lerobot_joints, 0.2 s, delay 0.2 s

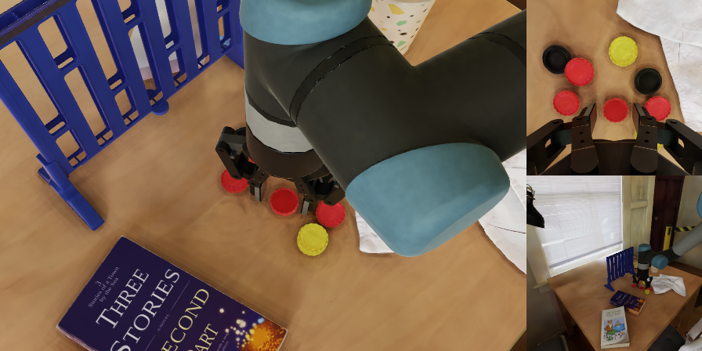R joints -189 -59 109 -141 -90 48, 583 48 22, 0 0 -100, -83 -55 0, 42. Camera 414 219 536, 35 -29 -89, -63 -77 1
{"j1.pos": -188.6, "j2.pos": -59.1, "j3.pos": 109.5, "j4.pos": -140.5, "j5.pos": -90.0, "j6.pos": 47.9, "grip.pos": 50}

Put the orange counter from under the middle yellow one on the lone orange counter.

{"j1.pos": -188.5, "j2.pos": -59.2, "j3.pos": 109.8, "j4.pos": -140.7, "j5.pos": -90.0, "j6.pos": 48.0, "grip.pos": 50}
